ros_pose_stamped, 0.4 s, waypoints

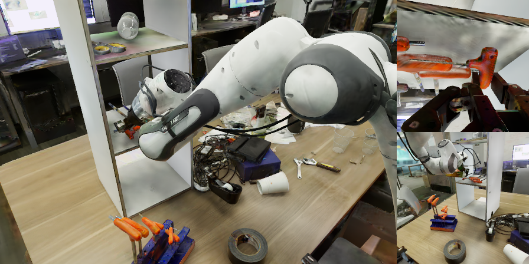R 811 127 364, 72 11 -68, -13 99 3, 17. Camera 61 432 836, 65 -54 -53, -63 -77 0
pose: {position: {x: 0.8110, y: 0.1266, z: 0.3636}, orientation: {x: -0.053, y: 0.915, z: 0.037, w: 0.397}}
gripper: {position: 0.0172}

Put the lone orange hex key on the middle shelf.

pose: {position: {x: 0.8146, y: 0.1272, z: 0.3489}, orientation: {x: -0.063, y: 0.913, z: 0.032, w: 0.401}}
gripper: {position: 0.0000}
